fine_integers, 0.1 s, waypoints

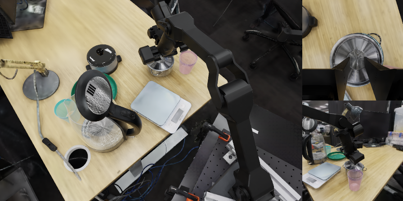R 544 -131 82, 35 -7 -93, -26 -97 -3, 28. Camera 169 228 698, 35 -29 -89, -64 -77 0
54440,-13104,8178,30427,-4105,5623,2842

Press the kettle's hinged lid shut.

54451,-13089,9054,30337,-3913,5651,2958
